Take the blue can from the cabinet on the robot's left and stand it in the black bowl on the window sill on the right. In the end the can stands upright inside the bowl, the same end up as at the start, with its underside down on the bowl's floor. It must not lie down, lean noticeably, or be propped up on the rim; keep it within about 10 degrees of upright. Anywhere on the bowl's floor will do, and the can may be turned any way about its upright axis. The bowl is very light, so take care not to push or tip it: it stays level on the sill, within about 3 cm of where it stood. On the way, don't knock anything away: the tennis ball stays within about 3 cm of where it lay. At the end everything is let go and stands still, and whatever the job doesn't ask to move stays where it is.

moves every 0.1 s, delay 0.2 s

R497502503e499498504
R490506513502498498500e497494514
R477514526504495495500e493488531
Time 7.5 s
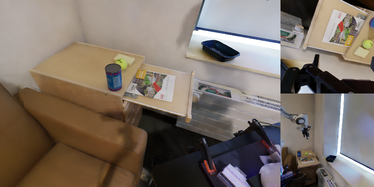C545 R578519367473594519404474495090e614444238

R460524542506491492500e487483550
R441536553508486490500e479479570
R423548560510482488500e468480587
R404560560511479488500e455485598
R388571553512475489500e442494603
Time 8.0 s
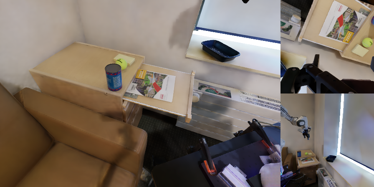C545 R563527379478594525403481483090e610441251

R416554538508481492500e453499577
R408560528509480494500e446508574
R400564517510477496500e441517570
R383575501511473498500e432526569
R411559498508480499500e447523552
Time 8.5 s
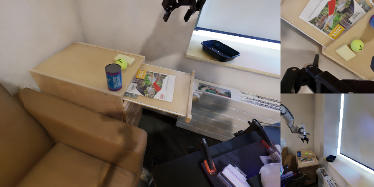C545 R527550390479593531410495456090e593440279

R412563488507480500500e443529546
R419561482507481501500e445532539
R421560475507480502500e446535533
R430555472506482502500e451534527
R449540479505487502500e464527519
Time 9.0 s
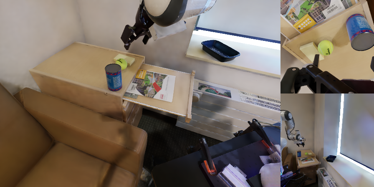C545 R492575381470590531425498434090e574448295

R471521493504492501500e479517512
R487506503503497501500
R495497507
R497494507
R499495505
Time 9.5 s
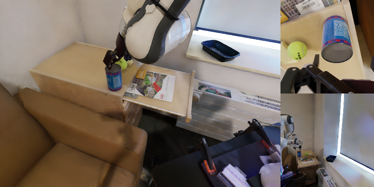C545 R480586375466589530433500425090e564455301

R499496504
R500497503
R500498501
hold
hold
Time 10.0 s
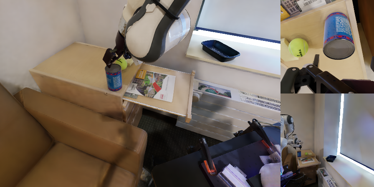C545 R479585376465588532433500426090e564455301

hold
hold
hold
hold
hold
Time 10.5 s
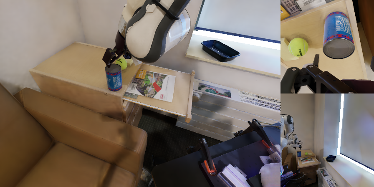C545 R479585376465588532433500426090e563456302

R499513503
R497526507
R493537511
R488543514
R487536514
R486531514
R486526513
R487523512
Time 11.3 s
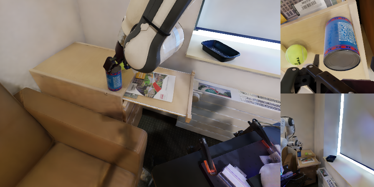C545 R478596378466589531433500426090e558462306

R488520511
R490518509
R492516508
R493514507
R493514506
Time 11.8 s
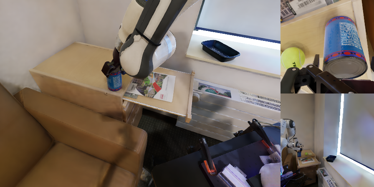C545 R475602381466588531433500426090e555468309

R493513506
R493513506
R495510505
R496508504
R497506504
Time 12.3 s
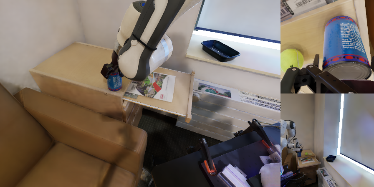C545 R473605382465588531433500426090e553470311

R497505503
R498505503
R498505502
R498505502
R499503502
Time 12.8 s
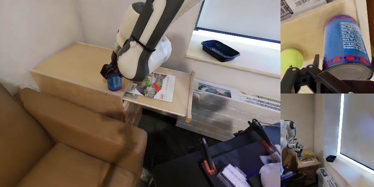C545 R473605382465588532433500426090e553471311

R499502501
hold
hold
hold
hold
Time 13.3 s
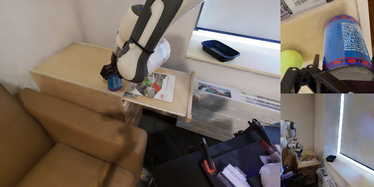C545 R472606383465588532433500426090e552472312

R501499500500499500460
R501499500500499500460
R501499499499499500460
R501499499499499500460
R501499499499500500460
R501499499499500500460
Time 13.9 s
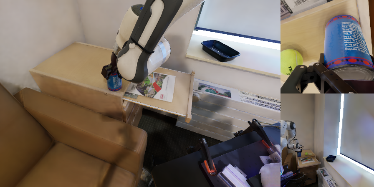C545 R472606383465588532433500426075e552472312

R501499499499500500460
hold
hold
hold
hold
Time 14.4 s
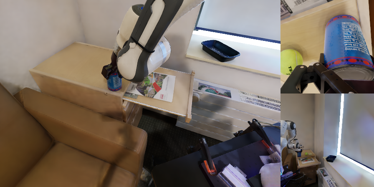C545 R472606383465588531433500425075e553472312

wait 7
R501490499
R501480499
R500457499
R500436500
R506420502501504501490
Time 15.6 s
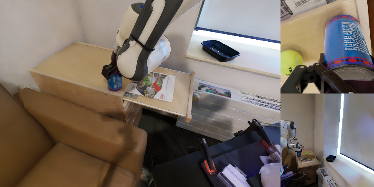C545 R473605383466589530434500425075e555469311

R513412503501508501490
R530419506501511501490
R545429509501513501490
R552451509501513502490
R554468510501513502490
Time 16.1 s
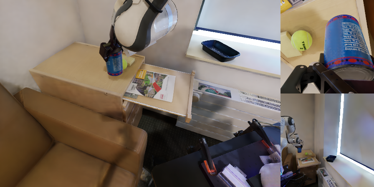C545 R477579386469589533429501430075e563457303

R551479509501512502490
R548486510501511502490
R545487511502510503490
R544487513502510504490
R543486515503510504490
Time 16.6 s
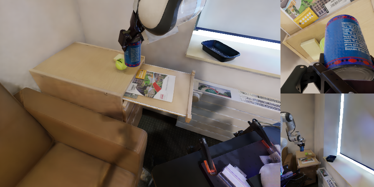C545 R498574390475590535420502440075e572449297

R543485518503510505490
R543484519504510505490
R542484519504510505490
R542484519505510505490
R542484519505510505490
